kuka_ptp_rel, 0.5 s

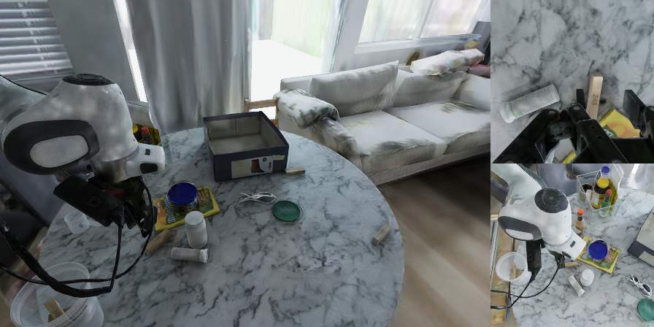R joints -3 -5 -9 -152 0 147 -19, 409 -89 113, -2 1 -100, -10 100 1, 45. Camera 237 -516 577, 66 47 -58, 58 -81 0

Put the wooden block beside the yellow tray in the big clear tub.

PTP_REL {A1 0.08, A2 2.35, A3 0.22, A4 0.74, A5 1.31, A6 1.53, A7 -1.55}
GRIP(44.5)
